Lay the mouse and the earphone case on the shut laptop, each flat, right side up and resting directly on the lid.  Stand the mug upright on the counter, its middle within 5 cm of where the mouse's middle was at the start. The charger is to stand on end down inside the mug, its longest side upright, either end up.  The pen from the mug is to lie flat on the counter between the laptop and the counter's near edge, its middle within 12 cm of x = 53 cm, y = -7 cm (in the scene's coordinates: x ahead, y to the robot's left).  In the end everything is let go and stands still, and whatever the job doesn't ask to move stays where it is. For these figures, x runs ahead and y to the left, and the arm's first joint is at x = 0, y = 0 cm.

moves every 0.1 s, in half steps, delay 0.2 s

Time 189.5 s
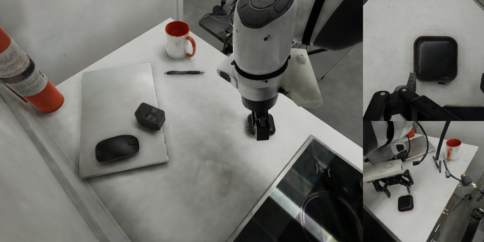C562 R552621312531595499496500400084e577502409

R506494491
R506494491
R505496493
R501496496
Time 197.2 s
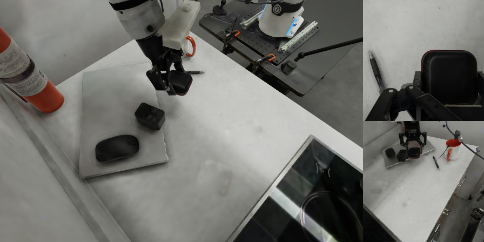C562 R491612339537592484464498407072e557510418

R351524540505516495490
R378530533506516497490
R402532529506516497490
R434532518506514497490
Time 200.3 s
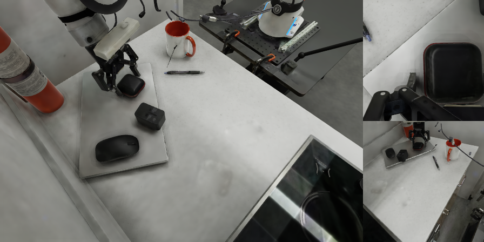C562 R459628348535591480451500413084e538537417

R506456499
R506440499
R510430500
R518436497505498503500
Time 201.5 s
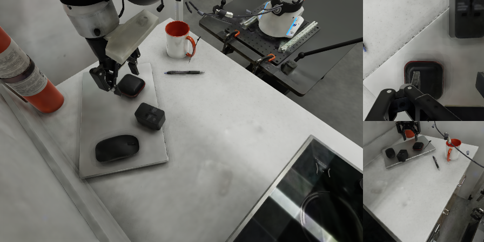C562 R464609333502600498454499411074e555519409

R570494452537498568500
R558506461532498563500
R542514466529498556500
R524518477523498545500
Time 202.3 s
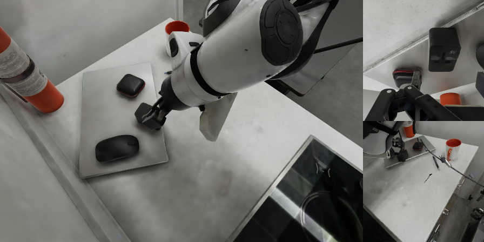C562 R481607316447581525457500410074e579514394

R488510510505500507500
R489504508
R491502508
R493502507
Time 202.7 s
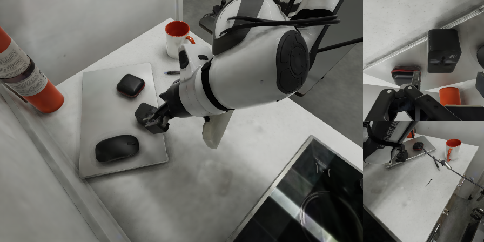C562 R481609316442577528457500410074e581516392

R495504505
R497504505
R498506502
R500506502
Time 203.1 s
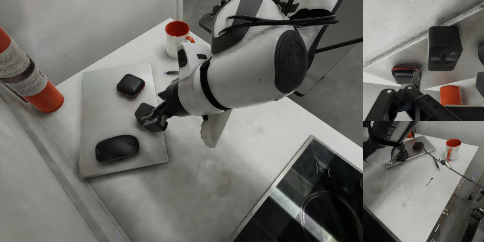C562 R480609317442576528456500410074e581516392

R500504500
hold
hold
hold
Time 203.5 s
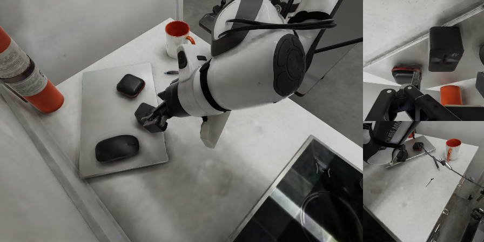C562 R480610317442576528456500410074e581516391

hold
R502516502500496498500
R502532502500492498500
R497546505500494500500
R491554508
R487554508
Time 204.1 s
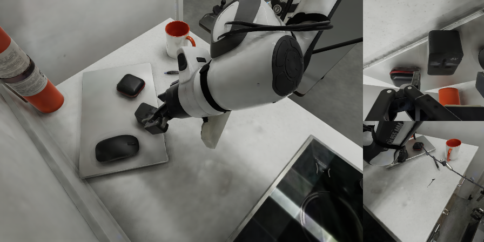C562 R480613316442577526459500409074e581517391

R485552507
R484542503
R484534503
R486520501
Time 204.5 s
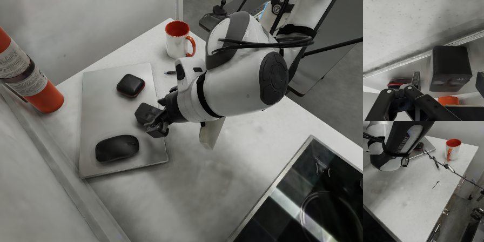C562 R479621318441577526460501408074e580519389

R489508498
R491502498
R491498496
R491498496498502502460
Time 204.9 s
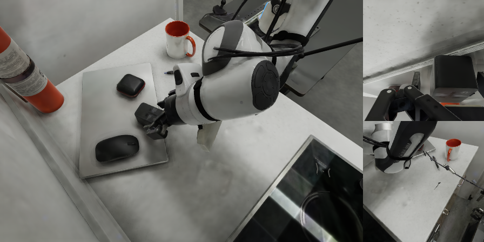C562 R478623318442577527460502408074e579521389

R491498498498502502460
R493498495498502502460
R495500495498502500463
R497500494498500500473
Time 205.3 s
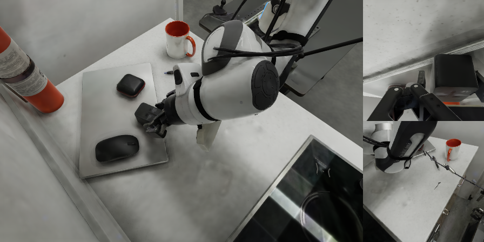C562 R478623319441576527460501408053e579521389

R499502496500500498477
R501502496500500500478
R501502496500500500478
hold
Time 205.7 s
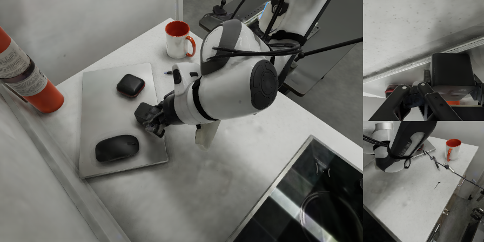C562 R477623318441576526460500408049e579521389

hold
hold
hold
R503482504
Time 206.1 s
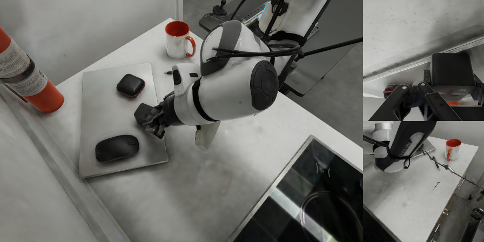C562 R477623317441576526460500408049e578521389

R503462504
R505448505497502493490
R510436508495502487490
R528436521488502470490
R545438534483502454490
R566448549476500439490
R585456561473500430490
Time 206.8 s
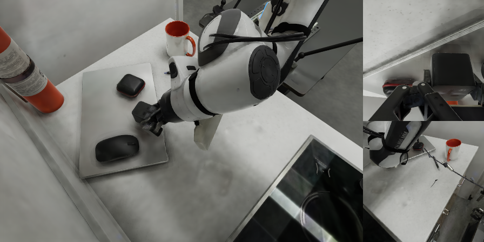C562 R478617316447582522459498409049e577517393

R598466567467498423490
R605472570464498419490
R602478566462498418490
R597482561462498418490
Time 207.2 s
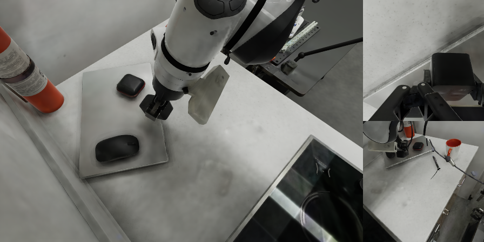C562 R486614322479597508456498410049e571510403

R589486552460498418490
R579488544461498420490
R567492534459498422490
R557494524459498424490
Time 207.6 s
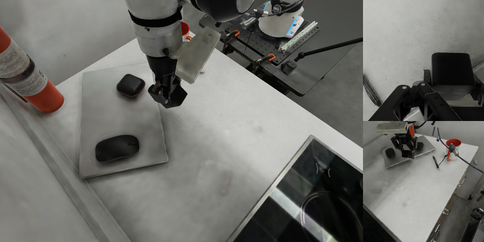C562 R496613330520597490455501411049e565506413

R540500509463500432490
R526504497466500439490
R516508487470500449490
R511510482473500456490
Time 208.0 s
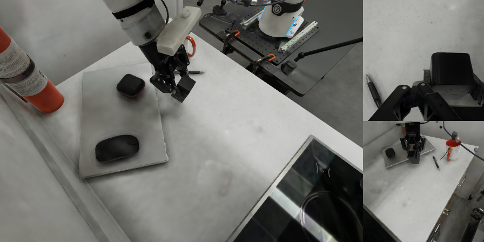C562 R502615336552582475454502411049e556510419

R507514480477500466490
R507516480483500475490
R505516483487500484490
R507514482490500490490
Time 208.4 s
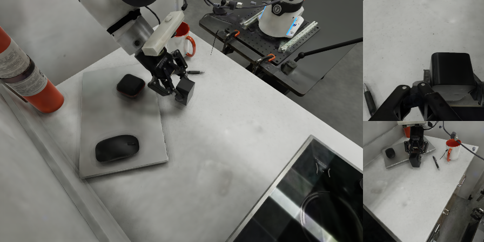C562 R503619336565569468454502411049e548518419

R507508484492498491490
R508504486493500493490
R506504491495500495490
R507508493495500495490
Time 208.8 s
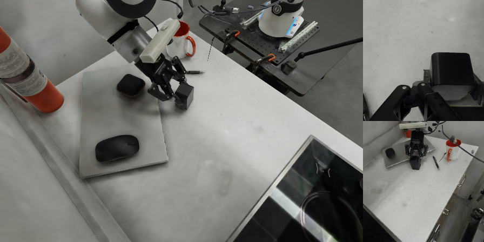C562 R503622335567567467454502411049e545522419

R507508493495500497490
R507508493495500497490
R507508493495500497490
R507508493495500497490
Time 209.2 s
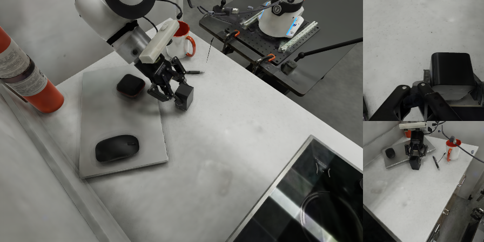C562 R503622335567566467455501411049e545523419

R507508493495500497490
R507508493
R507508495
R506508497
R504508499
R504508499
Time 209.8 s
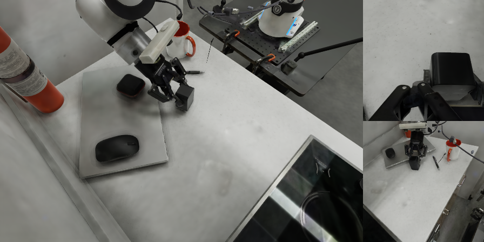C562 R503622334568565466455500411049e545523419

R502508500
R502508502
R502508502500500500520
R502508502500500500520
R502508502502500500520
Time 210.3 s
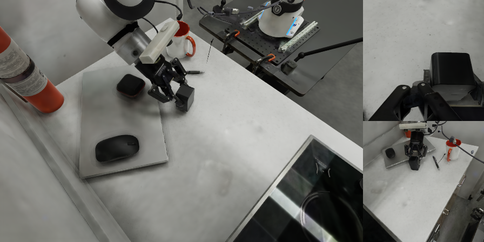C562 R504622334568565465455500411049e545523419

R502504500500500500513
hold
R496490499
R496490499
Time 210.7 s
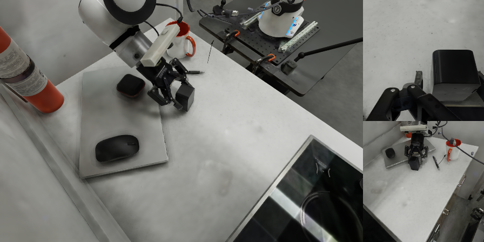C562 R504625334569564466455501411069e544524418

R498492500
R500492502
R503494504
R503494504
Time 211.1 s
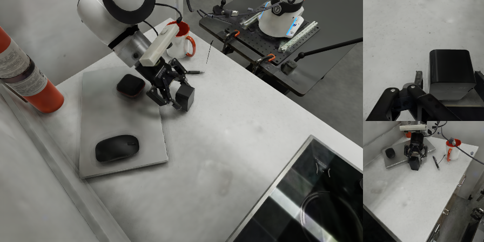C562 R503624333568564465455500411068e544524418

R503496504
R498480509
R490462512
R481440516
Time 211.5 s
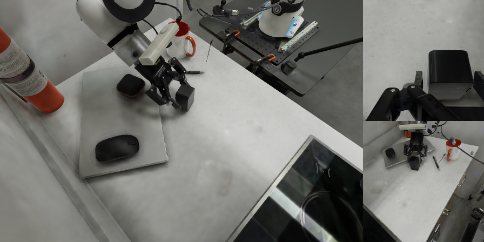C562 R503623333568565465455499411068e545523418

R473424519
R473434517502498500500
R474450515502496500500
R480472512501486506500
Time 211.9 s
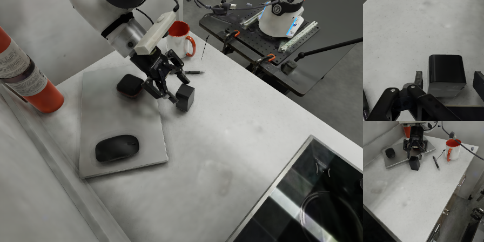C562 R500614335567565465456498410068e546522419

R483490509500476512500
R485502509498460523500
R487508507496448531500
R490510502493436538500
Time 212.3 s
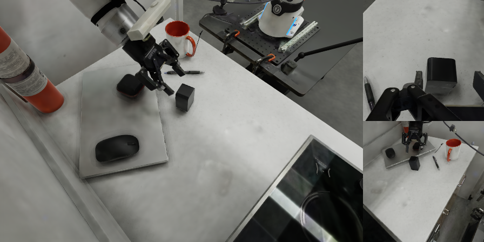C562 R498609336566568469463494407068e546521419

R494510499492428542500
R496506499490424545500
R496504501488424545500
R496498501486424547500
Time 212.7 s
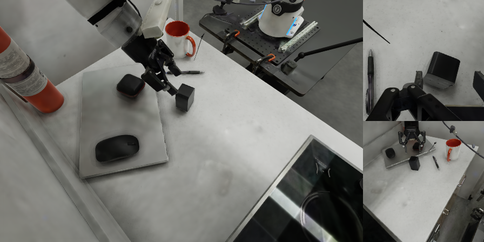C562 R498609336559579486497485401068e549520416

R498494502487424549500
R507494505487424549500
R514492508487424549500
R520492508487424549500
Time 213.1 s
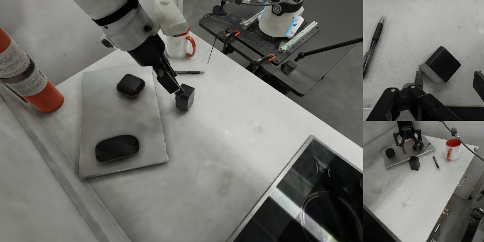C562 R498608334543590498537481409068e555515413

R523492512487426549500
R523494516488432545500
R524498518490436543500
R518504519493448536500
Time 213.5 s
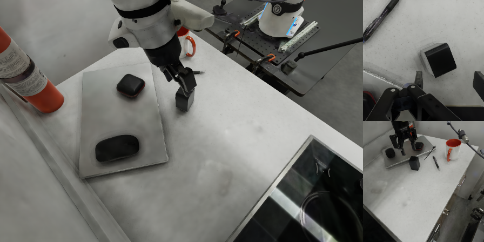C562 R500606332521598502570487430068e564506415

R515510517495456529500
R511514514496466523500
R506516511497472519500
R501512508499480514500
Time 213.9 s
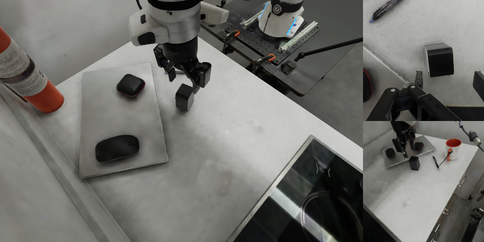C562 R502606333507600501584495447068e570500418

R499508504498486511500
R498502500500490508500
R498500500500492508500
R498500498500494508500
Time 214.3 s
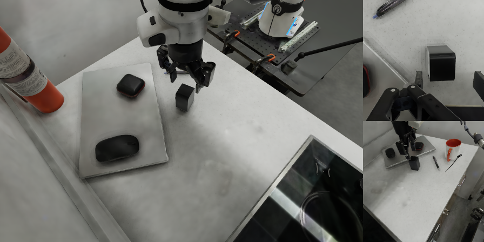C562 R503608334504600501587497452068e572498420

R498500498499494506500
R500500500499494504500
R498500500
R496500503
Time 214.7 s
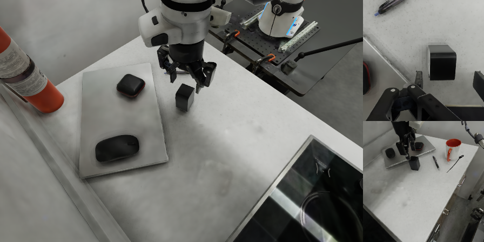C562 R503608334501600500589499454068e572498420

R495514505
R495528507500500502500
R497540505
R498550502
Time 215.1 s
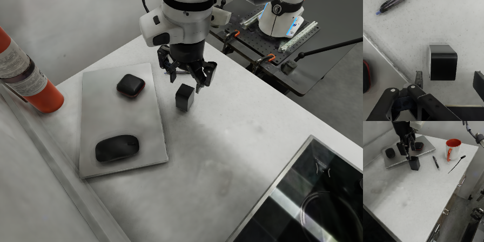C562 R502609335500600500589500455068e572498420

R500550498
R495552495
R493546493
R492540491
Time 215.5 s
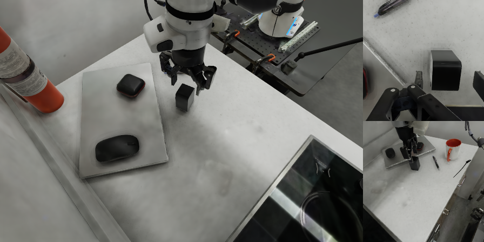C562 R503614336499600500590501456068e571498420

R490528492
R490520492
R491514494
R491510494
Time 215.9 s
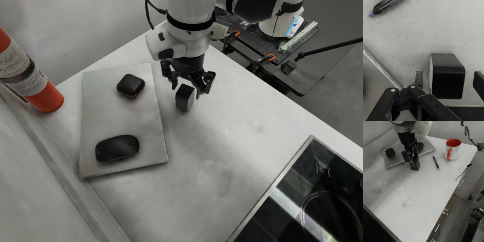C562 R503618336500600500590500456068e570499419

R491510494500504500460
R491510494500504500460
R491510494500504500460
R493508493502502500463
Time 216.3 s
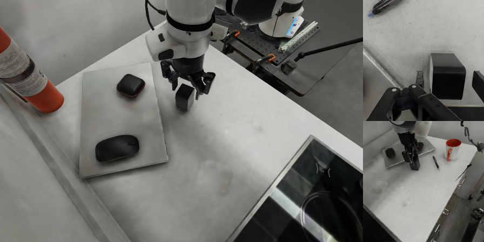C562 R503618335500600500590500456057e570500419

R495504493500502500472
R497502493500502500478
R497502494502500500478
R499502496502500500478
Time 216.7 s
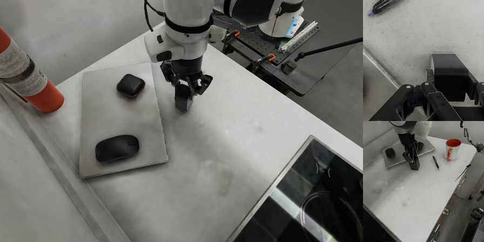C562 R502619335500600500589500455041e569500419

hold
hold
R505502503
R505502505
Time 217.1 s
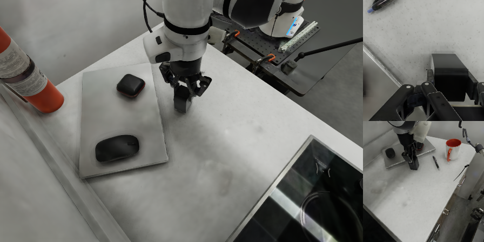C562 R502619334499600500589501455041e569501418

R505480505
R505458505
R506438509502502500490
R504420511500506500490
R506402533498512500490
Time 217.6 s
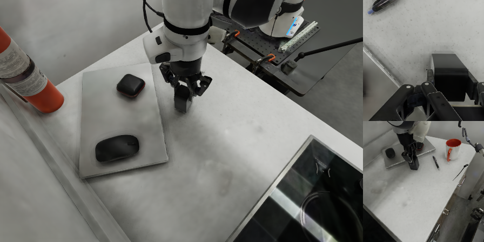C562 R502618334500600501589501455041e570500418

R510390555498518500490
R513378589498524500490
R518374619496530499490
R521380647495534497490
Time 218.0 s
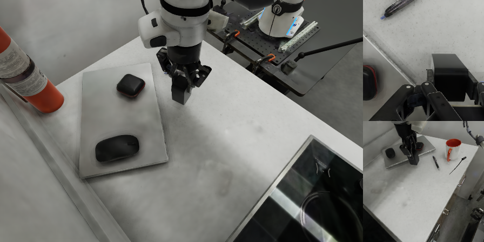C562 R500607338498600502586503449041e574496422

R524388662493536497490
R522406673493538497490
R521424675493540497490
R518450663494540499490
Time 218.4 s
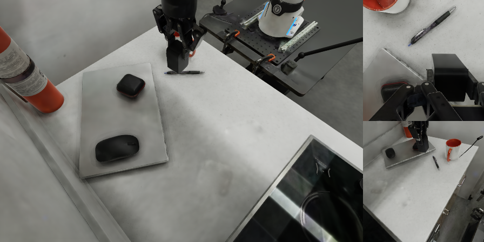C562 R497592358499600503576503435041e583489432

R516468650494538499490
R517488623492532500490
R515500601492528500490
R514508573492524500490
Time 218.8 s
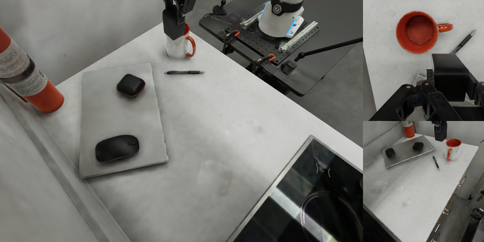C562 R495587382499600504562504422041e591485441

R510512553490520502490
R510516533490516502490
R510516522491514504490
R512508510491510504490
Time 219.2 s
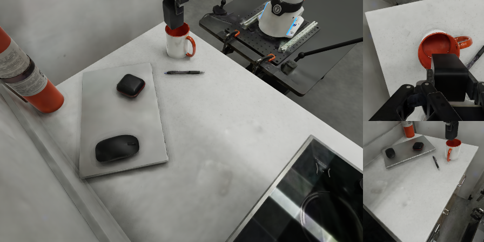C562 R494590393501600505553503416041e593484444

R511498502491506504490
R510492498491502504490
R510490498491502504490
R510488498491502504490
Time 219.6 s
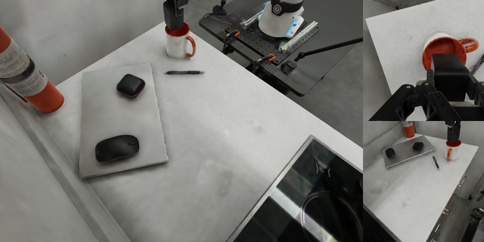C562 R494592394501600505551503414041e593484445

R510488498491502504490
R510488500493500503490
R511490502494500503490
R508494500
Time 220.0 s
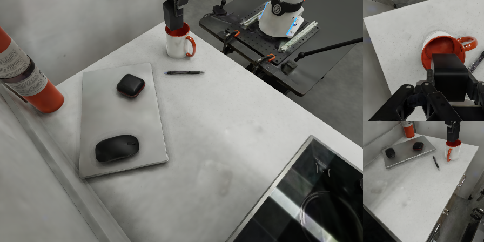C562 R494592394500600502549502413041e594484445

R506498499
hold
hold
R496502499
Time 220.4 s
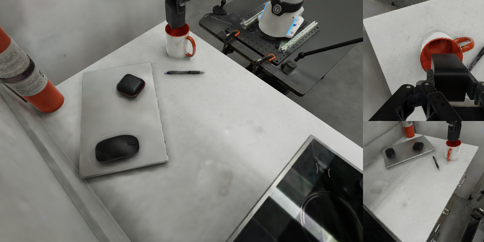C562 R496591394499600500549501413041e596484446

R496502499
R496502499
R495502497
R495502497
